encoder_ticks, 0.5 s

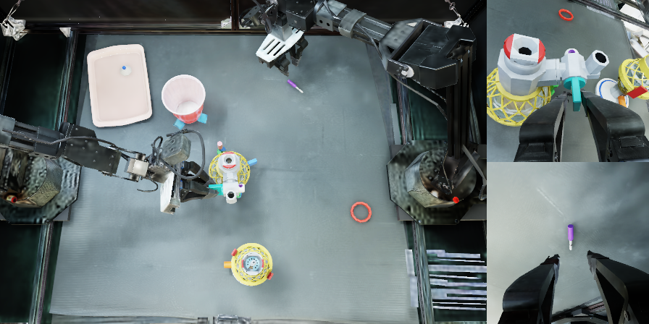R joints -41 32 -14 1 86 3, 278 -137 69, -17 -19 -97, 73 -68 0, 28. L joints -2 -2 53 15 -25 -36, -40 43 120, -15 -88 -44, -92 -5 40, 7. Camera -207 -15 934, 27 -1 -96, 0 -100 1
1578,2407,1891,2055,3027,2079,28,2028,2022,2652,2219,1760,1640,7

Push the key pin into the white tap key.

1579,2426,1935,2053,2972,2080,28,2028,2022,2652,2219,1760,1640,0
